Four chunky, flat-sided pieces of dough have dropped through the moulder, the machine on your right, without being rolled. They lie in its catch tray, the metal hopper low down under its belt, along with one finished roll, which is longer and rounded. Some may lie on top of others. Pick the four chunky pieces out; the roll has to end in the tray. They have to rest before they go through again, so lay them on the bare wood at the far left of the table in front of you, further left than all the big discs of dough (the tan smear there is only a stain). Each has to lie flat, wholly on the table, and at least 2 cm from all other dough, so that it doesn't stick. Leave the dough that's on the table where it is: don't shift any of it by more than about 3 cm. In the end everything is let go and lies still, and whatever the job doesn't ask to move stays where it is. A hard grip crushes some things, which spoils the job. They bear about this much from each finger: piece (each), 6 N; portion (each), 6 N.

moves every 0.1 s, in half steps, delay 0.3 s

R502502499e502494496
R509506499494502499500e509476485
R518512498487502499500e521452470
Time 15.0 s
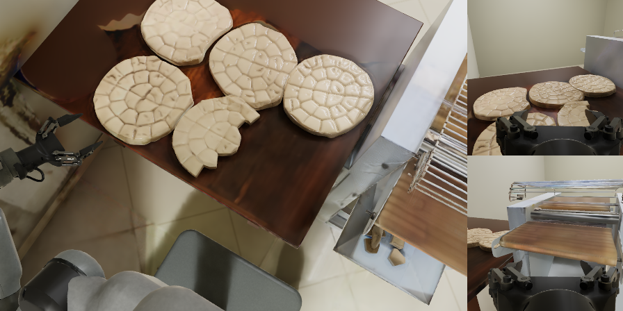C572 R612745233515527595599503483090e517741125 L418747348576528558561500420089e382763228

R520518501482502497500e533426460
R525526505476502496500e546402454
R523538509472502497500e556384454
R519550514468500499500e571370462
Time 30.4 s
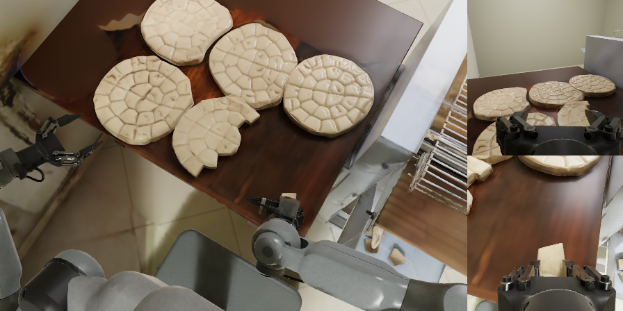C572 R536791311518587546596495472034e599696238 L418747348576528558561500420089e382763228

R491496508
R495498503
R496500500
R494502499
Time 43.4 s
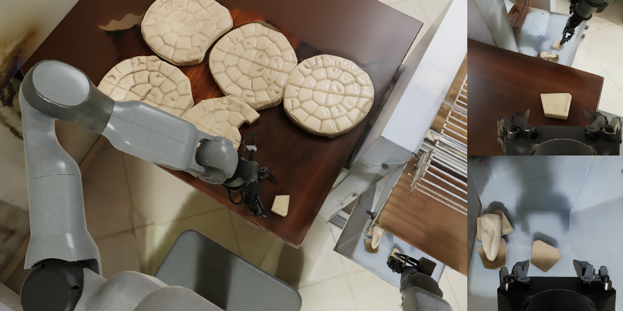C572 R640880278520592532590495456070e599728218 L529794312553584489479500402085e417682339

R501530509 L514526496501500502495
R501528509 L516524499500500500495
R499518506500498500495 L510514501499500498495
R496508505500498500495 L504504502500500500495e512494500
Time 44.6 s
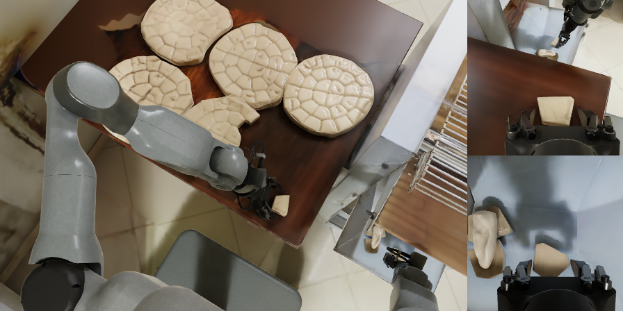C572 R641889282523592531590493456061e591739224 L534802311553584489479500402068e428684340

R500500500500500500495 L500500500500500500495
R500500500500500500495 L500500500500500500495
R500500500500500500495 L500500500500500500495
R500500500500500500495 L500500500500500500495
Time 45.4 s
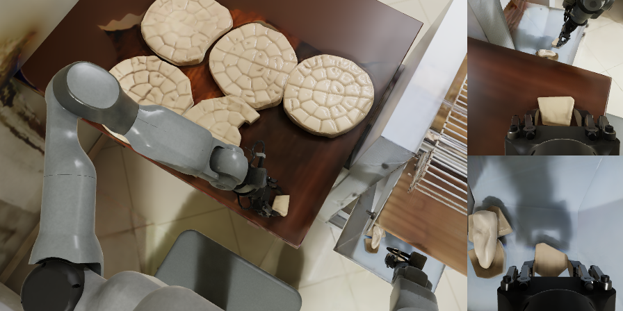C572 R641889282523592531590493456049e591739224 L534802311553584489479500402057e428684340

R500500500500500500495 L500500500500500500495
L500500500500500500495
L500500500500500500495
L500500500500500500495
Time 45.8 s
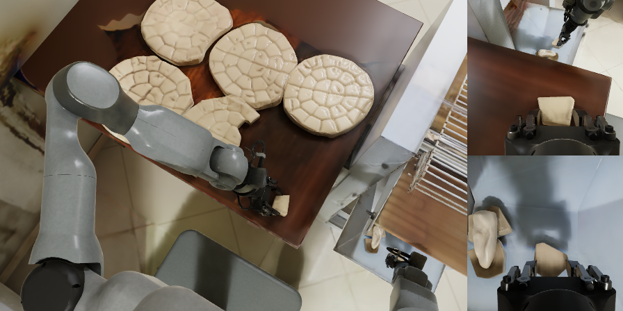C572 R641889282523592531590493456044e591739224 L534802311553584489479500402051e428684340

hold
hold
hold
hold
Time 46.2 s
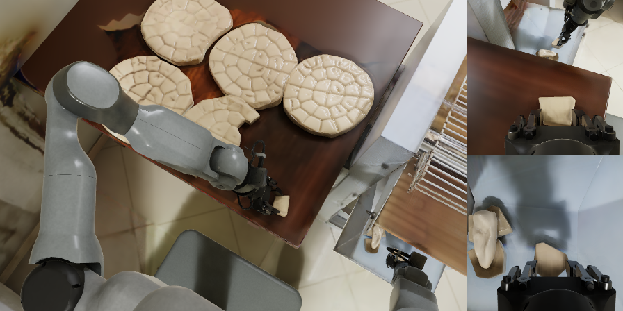C572 R641889282523592531590493456042e591739224 L534802311553584489479500402045e428684340

R500484500 L500486500
R500470500 L500470500
R502458496 L500458500
R505452492 L502454499
R500448488 L502448499e496456493
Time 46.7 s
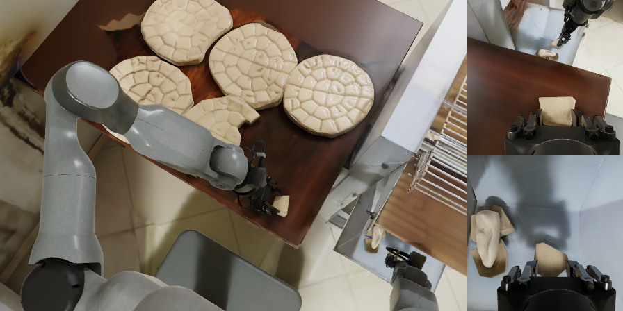C572 R640888282522593531590493456042e593737224 L534801311553584489479500402045e428683340

R497442485 L502444499e496448491
R500462488 L503464501
R506484494 L501490497
R505498497 L498502497
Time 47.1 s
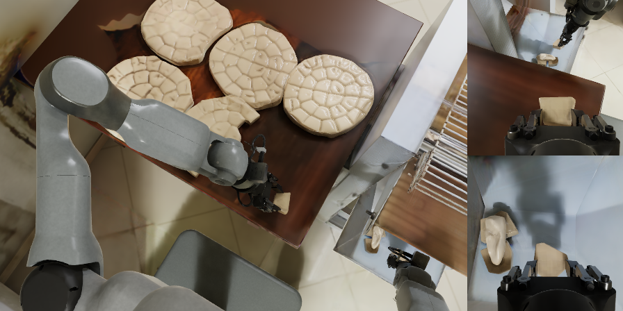C572 R639879280522593531590493456042e598728220 L534792311553584489480500402045e426677339

hold
hold
hold
hold
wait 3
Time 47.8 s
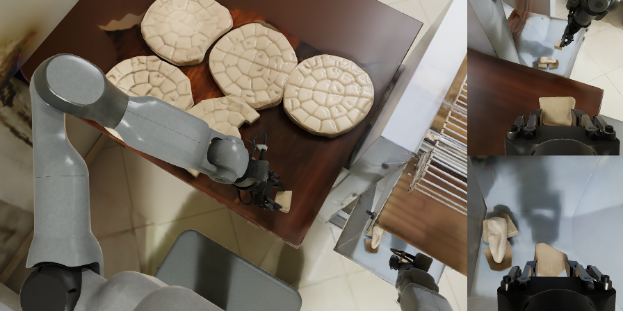C572 R639876279522592531590493456042e601724218 L534789311553584489479500402045e425674338

hold
L501498521500494500500e496502500
L508498578502476499500e484506501
L506496665504450495500e465514501
L487492746506428494500e447520499
L445490806507410493500e433526495
L454492703507442496500e457518496
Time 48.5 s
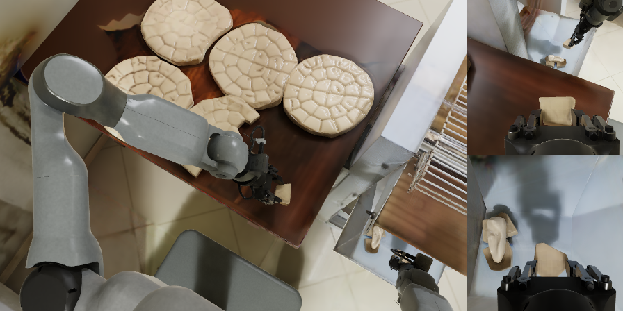C572 R639876279522592531590493456042e601724218 L534789316553584492485500401045e425674338

L411492716505436497500e452520495
L338492773501408497500e436526489
L357492725504430500500e446520490
L322494700503428498500e446520487
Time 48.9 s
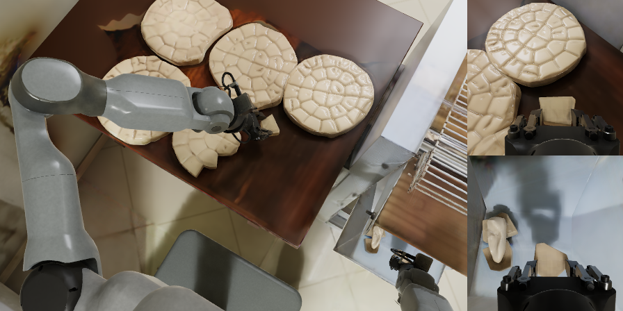C572 R639876279522592531590493456042e601724218 L526788364553582523535504406045e414678337

L242496713498406497500e436526482
L278494673503428501500e444518483
L269494629500432500500e450516482
L226498607498418497500e447520477
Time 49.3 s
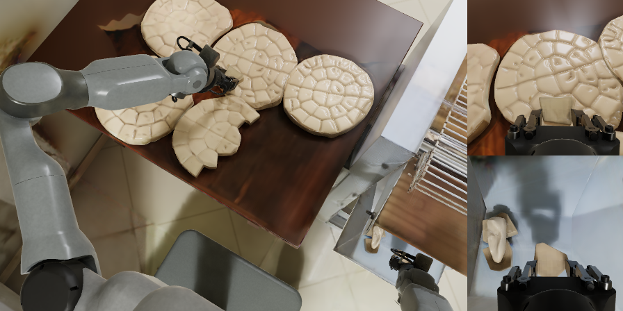C572 R639876279522592531590493456042e601724218 L491788411532582548582501443045e403683335

L265494589501436502500e454516480
L291496551500444500500e462514482
L298494530497442495500e465512482
L263492526499440498500e456514476
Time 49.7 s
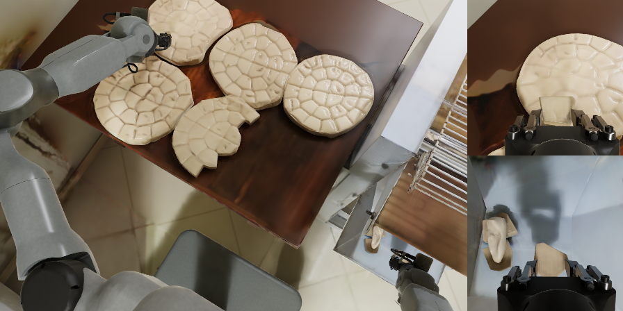C572 R639876279522592531590493456042e601724218 L439788437502582557600501494044e391687331

L349496509500464500500e473508484
L453494504500488500500e492502495
L492496503
L498496504
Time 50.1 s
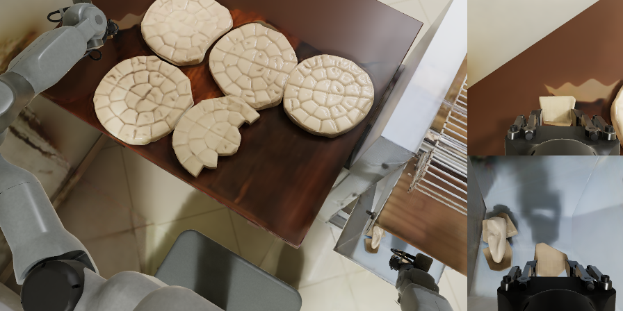C572 R639876279522592531590493456042e601724218 L400788442483584552595500530044e384689327

L499496503
L499496503
hold
hold
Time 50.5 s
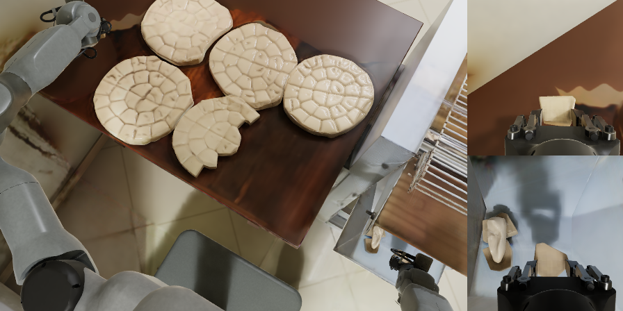C572 R639876279522592531590493456042e601723217 L397788442482584551595500533044e383690327

hold
R489468490
R478438481
R457416478504502502500
R440408477507502503500
R420410480507502503500
R414412481508504502500
R409414485509504503500
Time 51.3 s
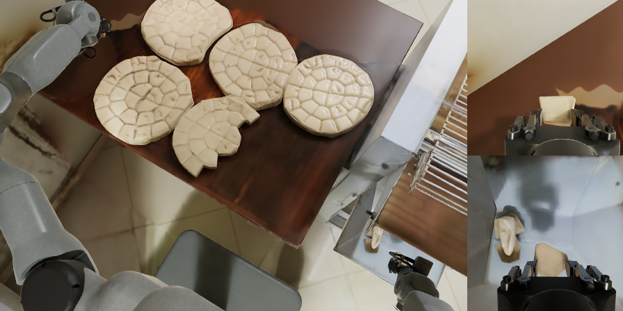C572 R633864276522592532590493456042e605713209 L397788442482584552595500533044e383690327

R409416485509504503500
R414414491509504503500
R411412495509502503500
R415410500504502502500
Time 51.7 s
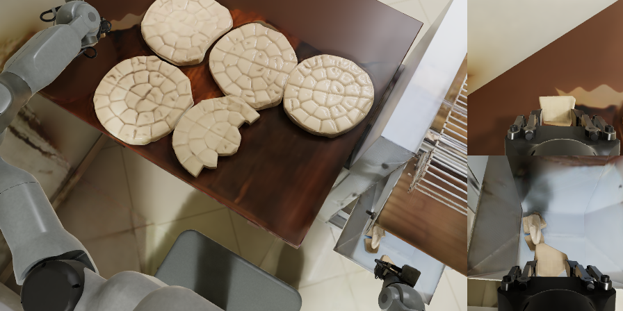C572 R616847272522591536589496454042e608703194 L397788442482584552595500533044e383690327

R413412501499502503500
R413408516499502506500e495492470
R414408522499502506500
R417408530498502504500
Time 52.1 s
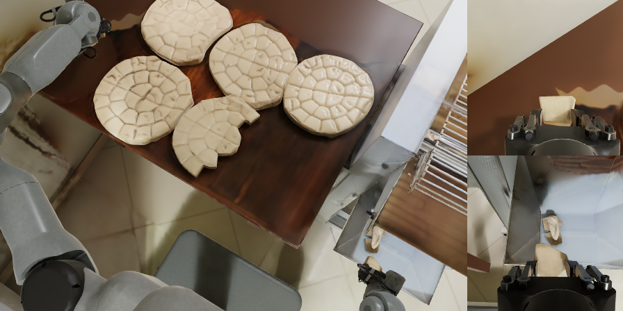C572 R600831270522590538588498452042e607697183 L397788442482584552595500533044e383690327

R412410530497500502500
R409414544498498504500
R406420551498498504500
R421436555498490501500
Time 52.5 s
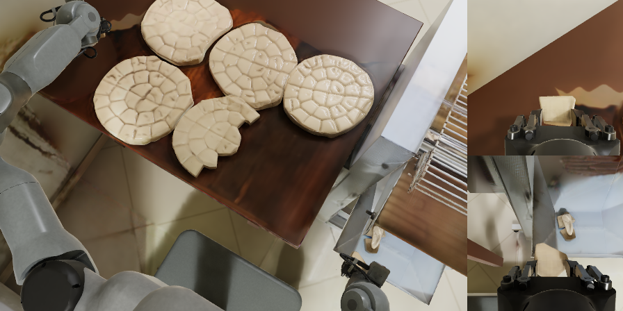C572 R584814273521592534586499449042e607695181 L397788442482584552595500533044e383690327

R429452553500480500500
R450468537499484498500
R450474537501476497500
R444474543501464497500e499496543
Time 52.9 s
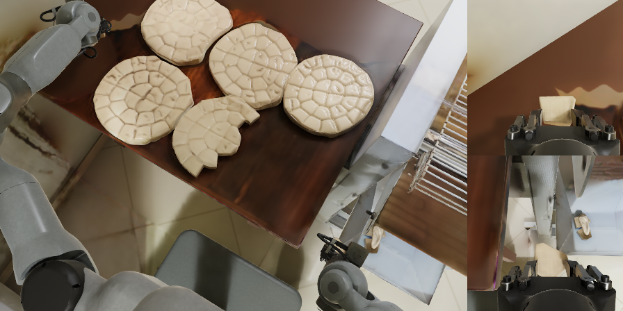C572 R568800281518593533587500452042e608692194 L397788442482584552595500533044e383690327

R441476549501460497500
R442478554501462497500
R465488534501476497500
R465488539502476499500
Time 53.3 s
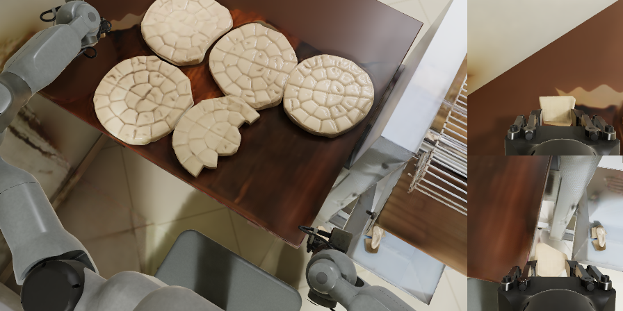C572 R558795288513593535595498469042e608691203 L397788442482584552595500533044e383690327

R455492545501470497500
R467490540501478497500
R462492541501476497500
R460494545501472497500
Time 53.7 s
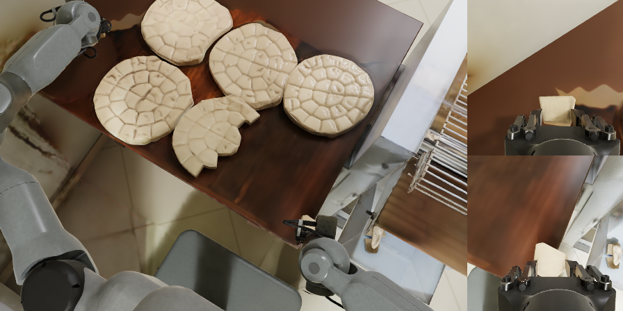C572 R550793296507593537599497489042e607689211 L397788442482584552595500533044e383690327

R464494540501476497500
R471494533501480497500e484466546
R473494529500482500500e482458542
R480494527501484497500
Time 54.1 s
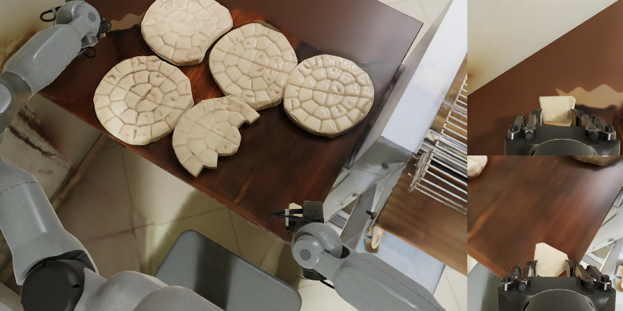C572 R543792304502592538600496506042e606687220 L397788442482584552595500533044e383690327

R485496521501486497500
R484498515499488498500
R489498512499492498500e484464527
R490496514502494499500e481456529
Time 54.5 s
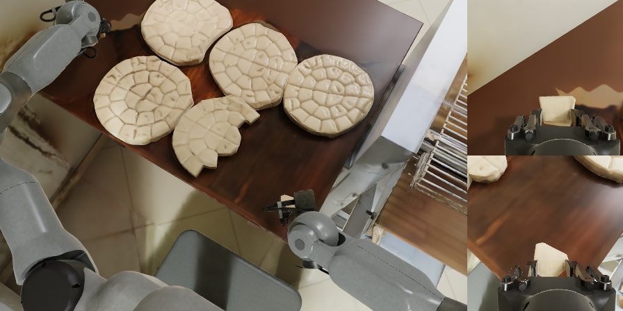C572 R538791309498592539598495517042e603682227 L397788442482584552595500533044e383690327

R495496510501494497500
R494498509501494497500
R490500511499492498500
R491500508499492498500e482468524
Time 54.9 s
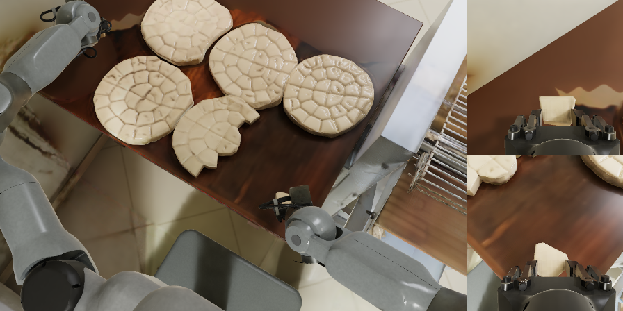C572 R536790311496592539597495522042e601677231 L397788442482584552595500533044e383690327

R495498508e484468520
hold
hold
hold
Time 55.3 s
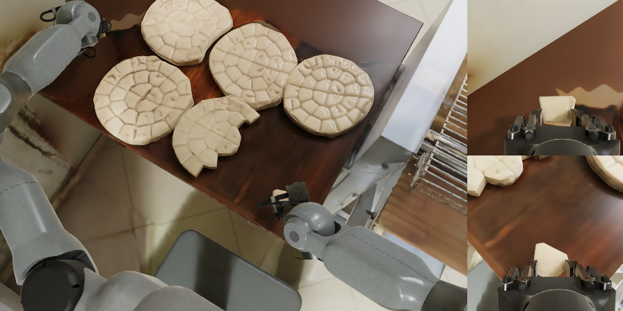C572 R534790313495592538596495527042e599674234 L397788442482584552595500533044e383690327

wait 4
R499516498 L500518500
R497532499 L500538500502500499500
R498540497 L501550497
R497538495e490504521 L500550496501498502500
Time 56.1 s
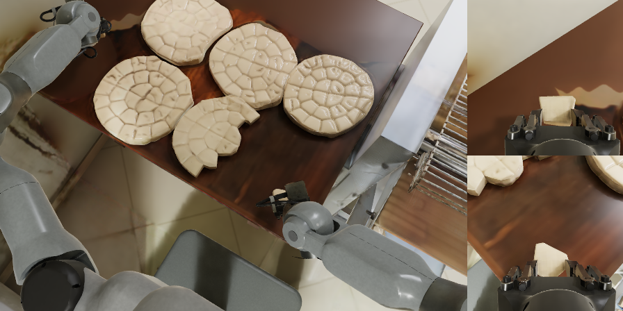C572 R534790313495592538596494527042e598672235 L397788442482584552595500533044e383690327

R498530497e489496519 L498538497
R501524497 L500530496
R501518502 L496524498
R501520497 L499526498
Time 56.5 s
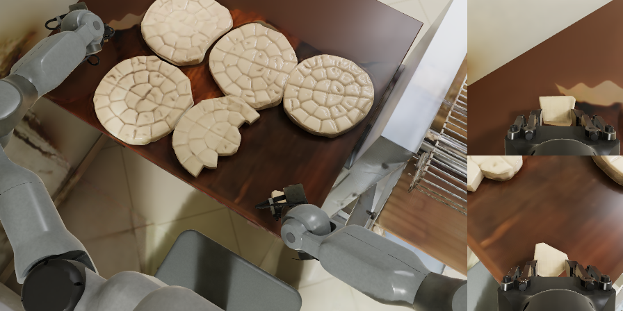C572 R534797313495592538596494527042e597675238 L397796442482583553594500533044e385693328

R500514496500502500530 L501518497500500500527
R499508498500502500530 L499508498500500500527
R499502498498500501522 L499504498500500500520
R499502498498498501506 L501504497499502498506
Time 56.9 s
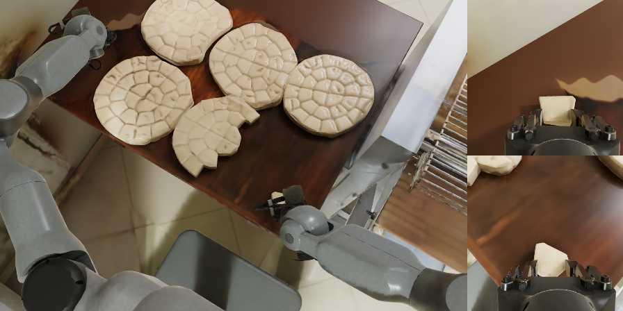C572 R534800314495592539596494527046e596675240 L397800442481583553594500534048e387694329

L501504497
L495504496
L496502498
R502476499 L499476498
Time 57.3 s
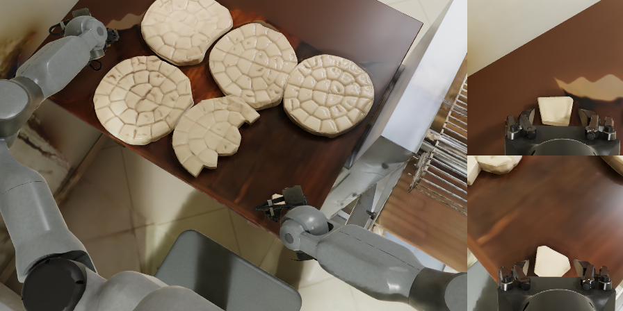C572 R534801313495592538596495527071e596676240 L398800442482583553594499533071e387695329

R502454499 L502450499
R498440504e494450483 L504434502
R499442503e492448484 L507438500
R499464503 L508462502
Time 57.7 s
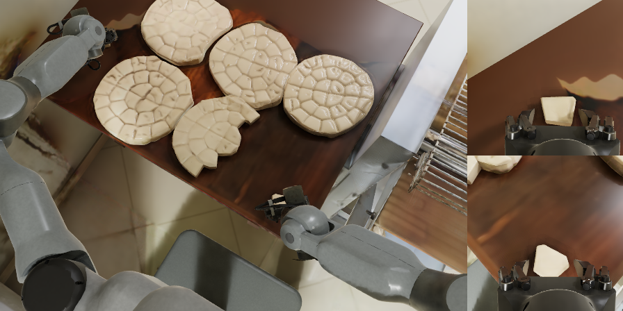C572 R534798313495593537596494527071e596674239 L396798442482583553594500533071e386694328

R498486501 L508486502
R498500497 L506500498
R496500498 L504500500
R496500498
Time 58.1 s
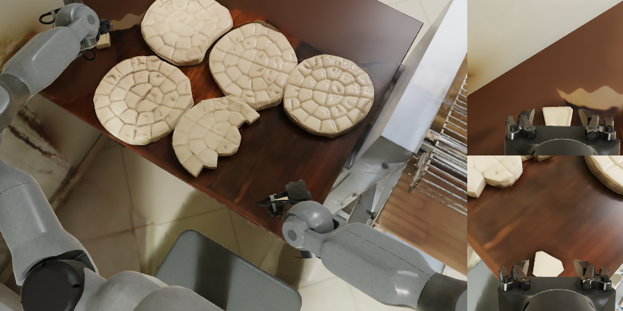C572 R534790314495592539596494526071e595667237 L397788442482583553594499533071e382690326

R498500497
hold
hold
hold
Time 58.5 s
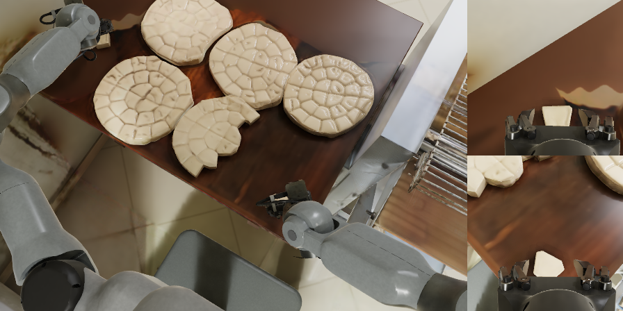C572 R534789314495592538596494527071e595667236 L397788442482583553594499533071e382690326

hold
R516504480498510501495
R529506460497520502495
R541508445497526502495
R545508440497526502495
R541508445495524503495
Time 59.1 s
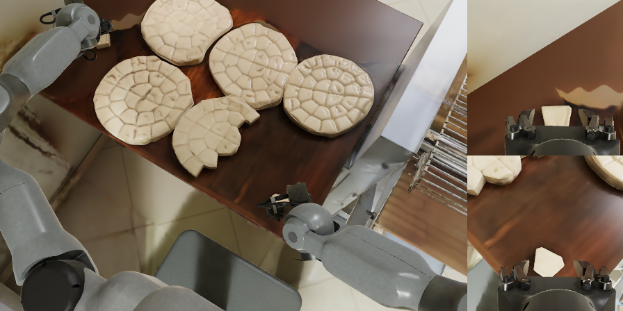C572 R535790311496593537597495523069e596667235 L397788442482583553594499533071e382690326

R542508447495526503495
R546510446497528502495
R542510447497524502495
R543516449495526503495
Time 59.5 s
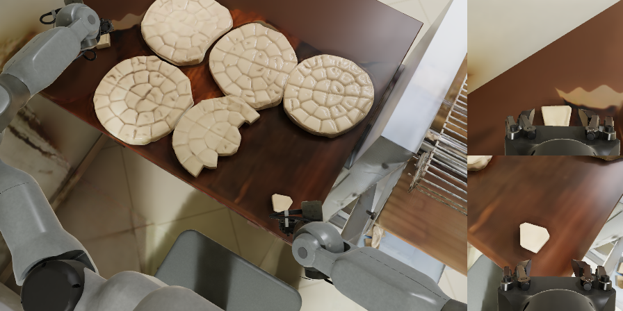C572 R543792300501594535600497506063e600668226 L397788442482583553594499533071e382690326

R546520449495530503495
R540518455495524503495
R540524458495524503495
R547530458497526502495
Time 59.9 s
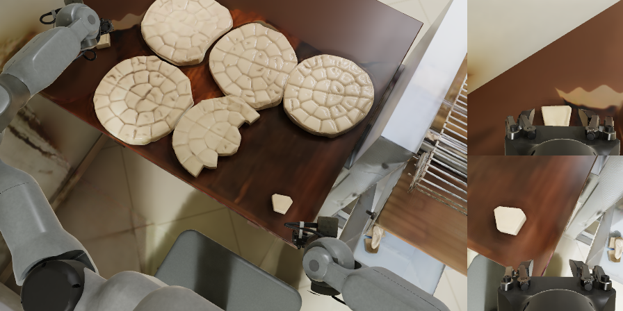C572 R551794291504595532600499491058e603670217 L397788442482583553594499533071e382690326

R542530461497522502500
R542536466500510500500
R549542469505502497500
R551552460506500498500e509542425
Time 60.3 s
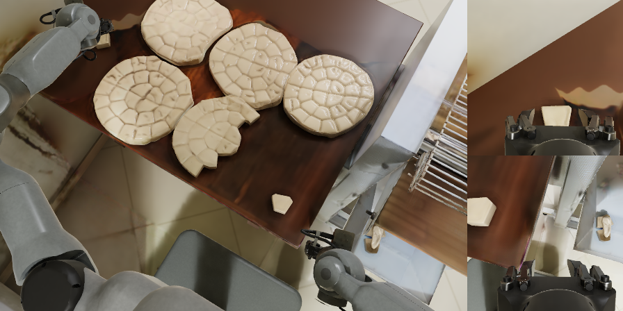C572 R559799281508596527596500472051e606674208 L397788442482583553594499533071e382690326

R533536470e505532442
R533540474503502501500
R540548481506496498500
R550562470506498498500
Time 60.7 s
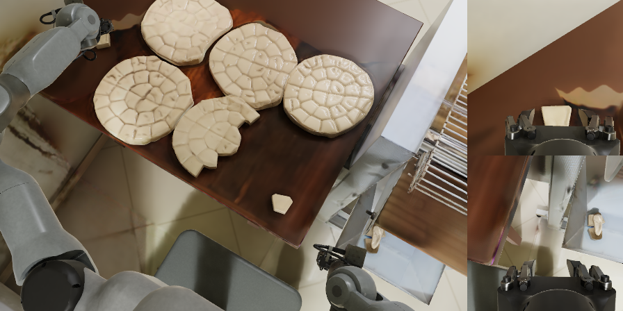C572 R568807276509595531596500471050e607679198 L397788442482583553594499533071e382690326

R535544477
R533546481502502499500
R538552490506498498500
R546566480505498497500
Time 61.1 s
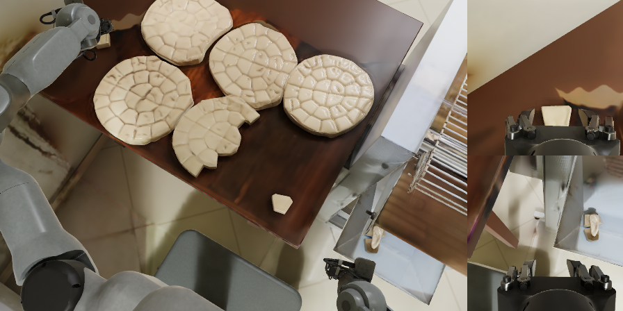C572 R575815272509593535597500474050e608684190 L397788442482583553594499533071e382690326

R533546481
R532546487502498499500
R539552498506496498500
R553564490507496496500
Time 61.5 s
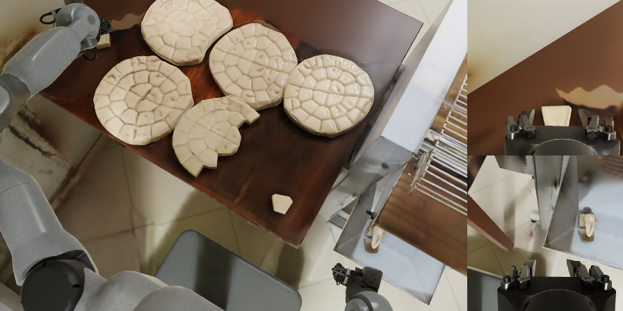C572 R582825270509592539597500475050e608687190 L397788442482583553594499533071e382690326

R534546490
R536544496
R542546513503500498500
R554554518505502497500e502534532
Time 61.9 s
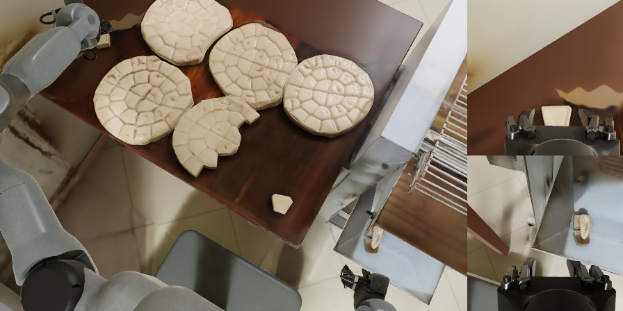C572 R589834270509590543597501477050e608691192 L397788442482583553594499533071e382690326

R533540507e500528519
R536536515
R543538530502504499500
R555544538502506496500
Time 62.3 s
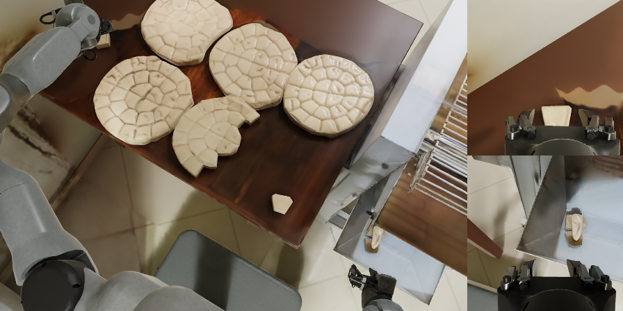C572 R597843272510589545597500477050e608695197 L397788442482583553594499533071e382690326

R532532524
R532530527502502499500
R540534536503504498500
R552538545503504498500
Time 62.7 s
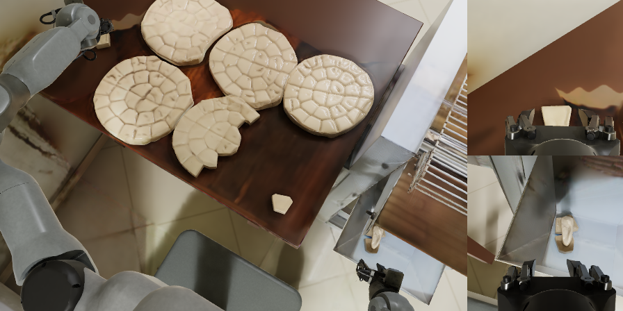C572 R605850276512588545597500474050e608700204 L397788442482583553594499533071e382690326

R531526530
R530530528501502497500
R526538529
R525538532502502499500
